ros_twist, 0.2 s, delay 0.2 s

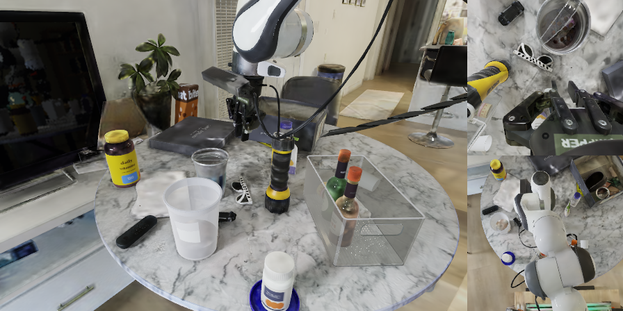R 665 145 160, 9 4 -99, 100 -3 9, 26. Camera 148 597 444, 69 -57 -45, -63 -77 0

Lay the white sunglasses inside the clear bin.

twist: {linear: {x: -0.014, y: 0.008, z: -0.067}, angular: {x: 0.12, y: 0.01, z: -0.70}}
gripper: {position: 0.069}
